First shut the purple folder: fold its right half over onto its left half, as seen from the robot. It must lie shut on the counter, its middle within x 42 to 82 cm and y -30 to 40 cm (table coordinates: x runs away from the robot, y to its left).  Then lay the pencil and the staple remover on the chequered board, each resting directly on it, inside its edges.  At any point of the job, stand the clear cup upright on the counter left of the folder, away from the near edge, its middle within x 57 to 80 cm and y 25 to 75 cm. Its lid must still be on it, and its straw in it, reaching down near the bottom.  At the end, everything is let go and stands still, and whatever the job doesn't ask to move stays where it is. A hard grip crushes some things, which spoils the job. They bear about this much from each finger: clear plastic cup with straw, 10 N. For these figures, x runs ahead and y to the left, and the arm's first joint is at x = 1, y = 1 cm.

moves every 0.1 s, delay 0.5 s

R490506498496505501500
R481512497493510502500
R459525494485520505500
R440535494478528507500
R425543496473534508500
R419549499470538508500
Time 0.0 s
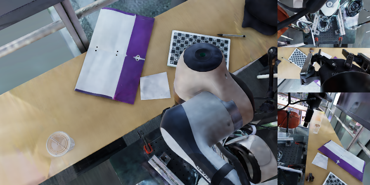C576 R535674278509599486414501449085e585571189

R417552501469539508500
R417552502468540508500
R417551503468540508500
R417550503468539507500
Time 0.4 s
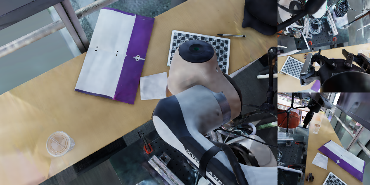C576 R522682273497595468405487471085e579569200

R417550503469539507500
R417551502469539507500
R417551501469539507500
R416552501469539507500
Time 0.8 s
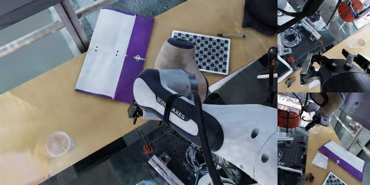C576 R499697269470579446405474515085e566570222

R418551500471536507500
R420551500473534507500
R426549498480526506500
R432547495485520504500
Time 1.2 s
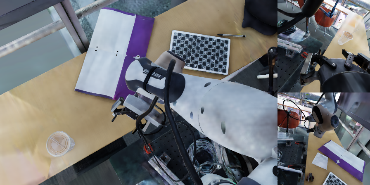C576 R476711267441556442422478559085e553579241

R445539496492512502500
R455530497496507501500
R470518501499504501500
R482509506
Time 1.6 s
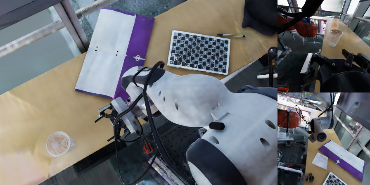C576 R453724264419536454449494586085e541592255

R490504508
R494502508
R495501507
R495501506
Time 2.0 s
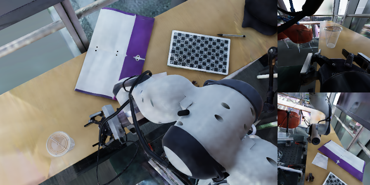C576 R440734260414531458456501590085e534603261

R496501504
R497501502
hold
hold
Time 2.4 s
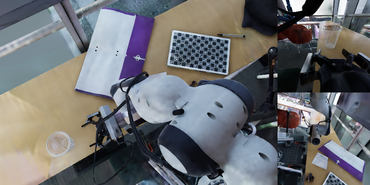C576 R439735261414530459457500590085e532605262

hold
hold
hold
hold
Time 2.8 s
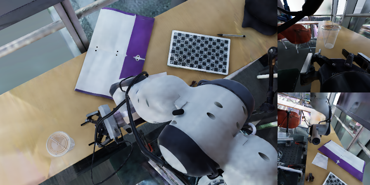C576 R438735262414531460458500591085e532605262

R488500499
R475500498
R462502492
R455504486
R455506482
R457506480
R461506481498499498500
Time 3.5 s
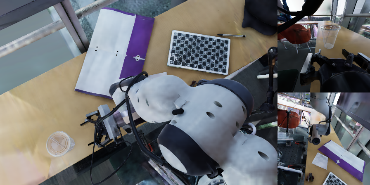C576 R436735262413530461459499591085e532606262

R463506483498499497500
R467505486498500497500
R470505488
R482504489
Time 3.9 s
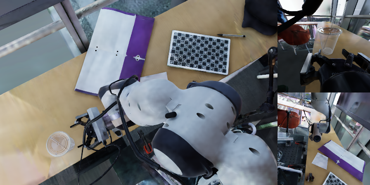C576 R423735258413530461459498591085e528609261

R493504490
R500504493
R501503496
R501502497
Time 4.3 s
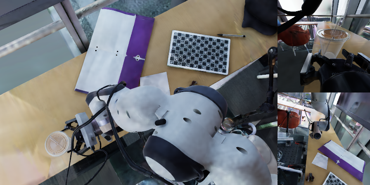C576 R414736254413530461458499591085e523612259

R501502497
R501502497
R501502497
R501501497
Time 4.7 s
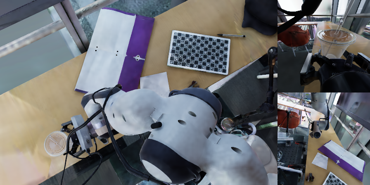C576 R412736252413530461459499591085e522613258

R501501497
R501501498
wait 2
R501498501
R500497501
R500497501
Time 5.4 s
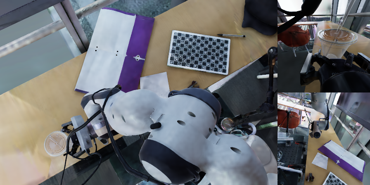C576 R412737251414531460459501591085e521613258

R500497501
R500497500
R500498500
hold
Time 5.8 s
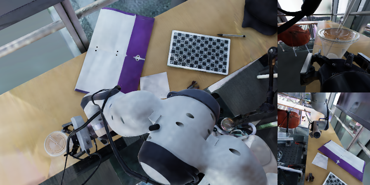C576 R412737251414531460459501591085e521613257

hold
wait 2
R501492499
R501484499
R501474499
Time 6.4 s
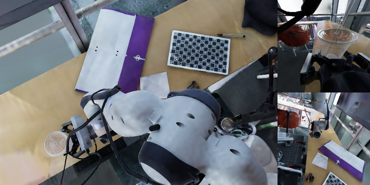C576 R412737251414531461459501591085e521612257

R502467499
R495469509
R488474518500501500500
R479485531501502500500
R472496542501502499500
R466503549501502499500
R461508553500503499500
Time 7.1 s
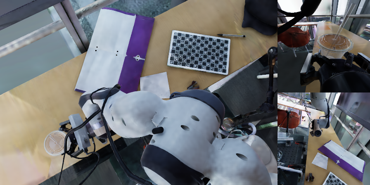C576 R411729253413531461459500591085e523609256

R459513553
R458516552500503499500
R465525542
R472532532
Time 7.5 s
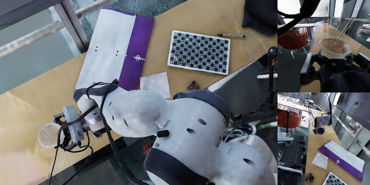C576 R405722263412530464462500593085e523608255

R481539519
R488542512
R492541508
R494538507
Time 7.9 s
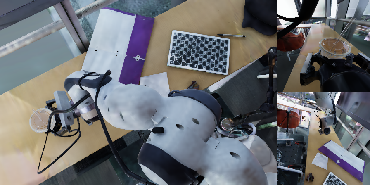C576 R395722277411530467466501594085e520614257

R495529507
R496521506
R497514506
R497511505
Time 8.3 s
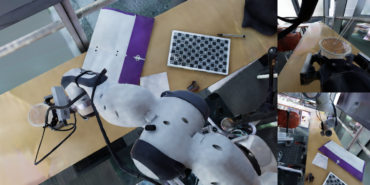C576 R391730280410531468467502594085e517622259

R498510504
R499511504
R499511504
R499509503
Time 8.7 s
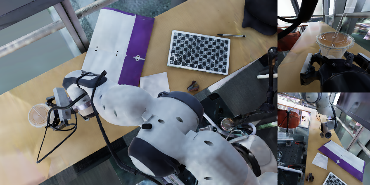C576 R391734281410531468467503594085e516627259

R499505502
hold
hold
R500497500
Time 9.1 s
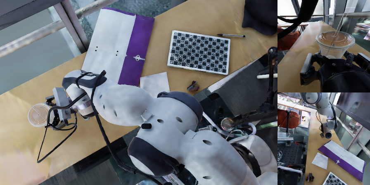C576 R390735281411531467466501594085e515628260

R501497500
R501498499
R501498499
R501498499
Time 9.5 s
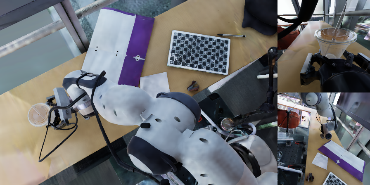C576 R390737282411531467466501594085e515630260

R501498499
R501498499
R502498500
R502498500
R502499500
R502499499
R502499498
R502499498
R502500498
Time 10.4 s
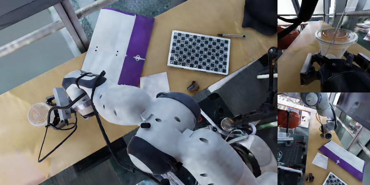C576 R390737282411531468466500594085e515630260

R502499499
hold
hold
hold
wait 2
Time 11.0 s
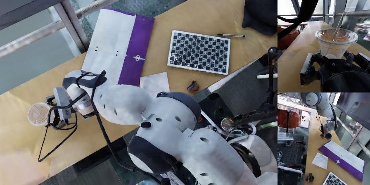C576 R390737282411531467466501594085e515630260

hold
hold
R509501500
R519501500
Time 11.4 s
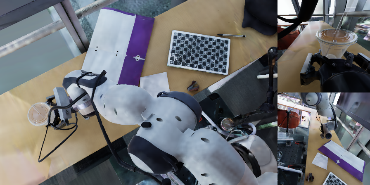C576 R390737282411531467466501594085e516630260

R535499506
R547495512
R556488517500500502500
R561483519501499502500
R566473520505498501500
R568464521509497500500
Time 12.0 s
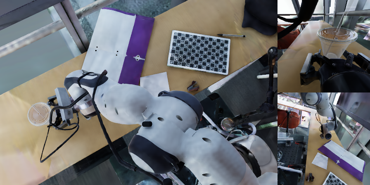C576 R394738282411533468466500594085e518627262

R570458524513496499500
R570454527516495499500
R570459535518495498460
R568467541520494498460
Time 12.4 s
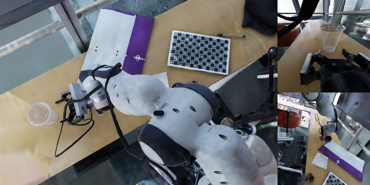C576 R410737289411534469467498594085e525620265

R564478548521494498460
R560487553521494499465
R556494557521494499475
R554498560522494499484
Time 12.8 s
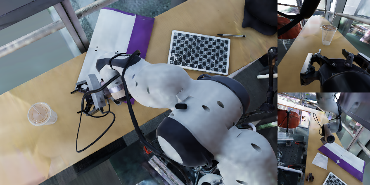C576 R431727300413541472463484592081e535607264

R552499562522493499494
R549499565523493499500
R548498568523493498500
R547499570523493498500
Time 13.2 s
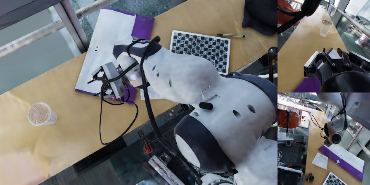C576 R451723316417551479458465584042e542599263

R546501572523494498500
R546504573524494498500
R546508574524494497500
R547510575524493497500
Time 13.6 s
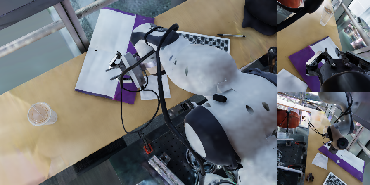C576 R469723333420558487451449571036e548598265

R547511577524493496500
R547511578524493496500
R547512578524494496500
R547513578524494496500
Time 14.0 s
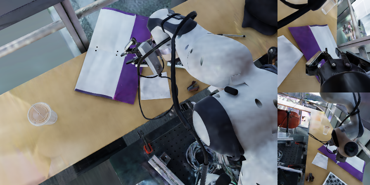C576 R486722352422562497447435554036e552600269

R545517573520495497500
R543521570517495497500
R539527563512496498500
R535531557508496499500
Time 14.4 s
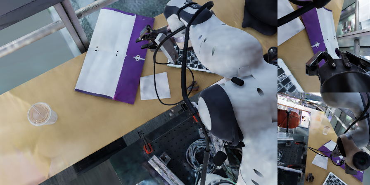C576 R503723371424565508441427535036e557605274

R525529545505496501500
R517526537503495502500
R505518526502495502500
R497511518501496501500
